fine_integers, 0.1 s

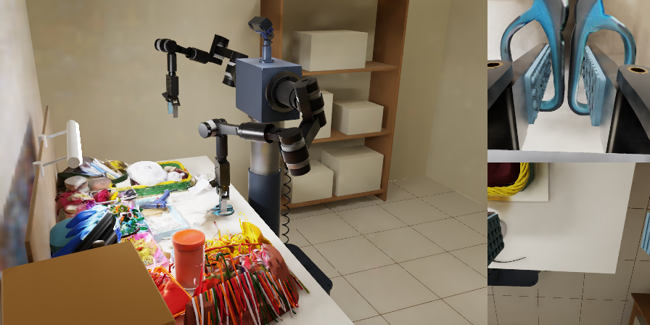R 379 -424 285, 4 1 -100, 4 -100 0, 84. L 331 212 45, 0 0 -100, -9 -100 0, 23. Base. Camera 880 1854 872, -34 -88 -34, -93 36 0
37919,-42372,28505,-31358,-575,-557,8440,33108,21152,4450,-31357,1454,5,2294,0,0,0

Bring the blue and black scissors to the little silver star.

37916,-42382,28506,-31354,-549,-558,8440,33140,21173,3894,-31357,1462,3,837,-2,1,-5
